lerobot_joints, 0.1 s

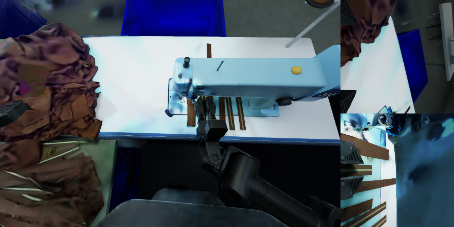R joints 21 -33 49 -126 -18 7 -57, 327 -93 24, 92 1 -39, 1 -100 0, 24. L joints 38 25 80 -147 25 64 -75, 262 442 243, 73 -33 -59, -40 -92 1, 108. Camera 147 27 522, 23 4 -97, 3 -100 -4
{"right_j1.pos": 21.1, "right_j2.pos": -33.3, "right_j3.pos": 48.9, "right_j4.pos": -126.5, "right_j5.pos": -18.1, "right_j6.pos": 6.7, "right_j7.pos": -56.6, "right_grip.pos": 22, "left_j1.pos": 37.5, "left_j2.pos": 24.5, "left_j3.pos": 80.2, "left_j4.pos": -146.9, "left_j5.pos": 25.2, "left_j6.pos": 64.3, "left_j7.pos": -74.6, "left_grip.pos": 100}

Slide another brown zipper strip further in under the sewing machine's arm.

{"right_j1.pos": 19.5, "right_j2.pos": -32.5, "right_j3.pos": 48.1, "right_j4.pos": -125.8, "right_j5.pos": -19.3, "right_j6.pos": 7.6, "right_j7.pos": -55.9, "right_grip.pos": 19, "left_j1.pos": 37.5, "left_j2.pos": 24.5, "left_j3.pos": 80.2, "left_j4.pos": -146.9, "left_j5.pos": 25.2, "left_j6.pos": 64.3, "left_j7.pos": -74.6, "left_grip.pos": 100}
